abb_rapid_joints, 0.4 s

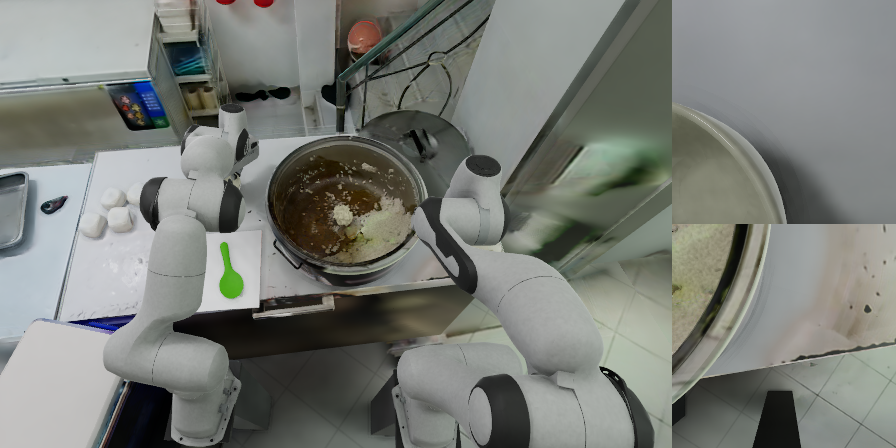R joints 6 -35 -9 -156 -6 121 47, 344 -323 577, -1 0 -100, -1 -100 0, 46. L joints -9 53 12 -80 -3 122 -8, 692 331 323, -17 13 -98, 79 -57 -21, 3. Camera -165 -37 1478, 50 0 -86, 4 -100 2
T_ROB_R: MoveAbsJ [6.0,-35.5,-8.5,-156.2,-5.9,120.8,47.3], vmax, fine, tool0;
T_ROB_R: g_MoveTo 46.2;
T_ROB_L: MoveAbsJ [-8.6,52.7,12.1,-80.0,-2.8,122.0,-7.7], vmax, fine, tool0;
T_ROB_L: g_MoveTo 2.9;

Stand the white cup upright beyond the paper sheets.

T_ROB_R: g_MoveTo 46.4;
T_ROB_L: MoveAbsJ [-8.5,53.7,11.9,-79.6,-3.0,122.6,-7.9], vmax, fine, tool0;
T_ROB_L: g_MoveTo 0.0;
